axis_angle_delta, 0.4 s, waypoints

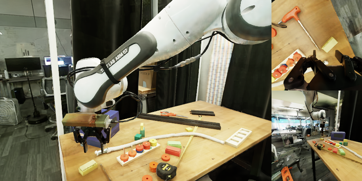R 628 246 87, -1 2 -100, 71 70 1, 58. Camera 129 478 448, 72 -66 -24, -68 -73 -3

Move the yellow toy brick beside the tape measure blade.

position: 2.1 2.4 -2.2; rotation: -0.04 0.01 -1.00 32.0; gripper: 5.8
